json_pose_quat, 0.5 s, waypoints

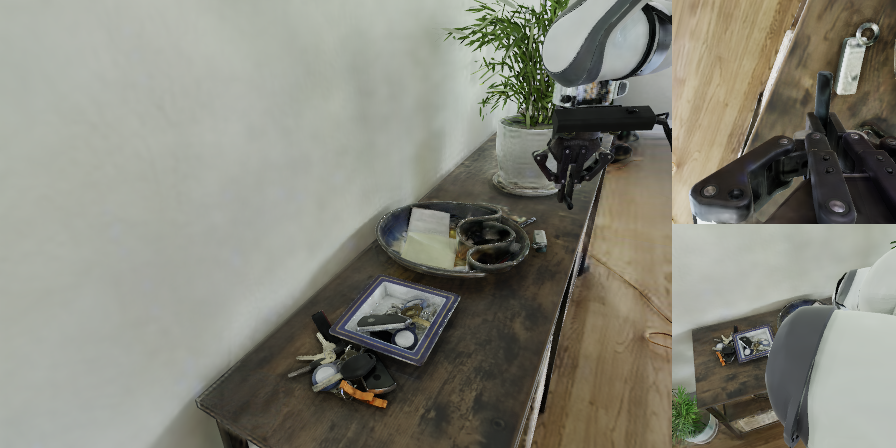R 480 -401 93, 0 -1 -100, 93 38 0, 10. Camera 400 420 427, 54 -71 -45, -82 -57 -8
{"arm": {"position": [0.480, -0.401, 0.093], "rotation": [0.001, 0.558, 0.830, -0.003], "gripper": 0.010}}

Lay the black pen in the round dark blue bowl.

{"arm": {"position": [0.654, -0.312, 0.088], "rotation": [0.001, 0.639, 0.769, -0.001], "gripper": 0.000}}
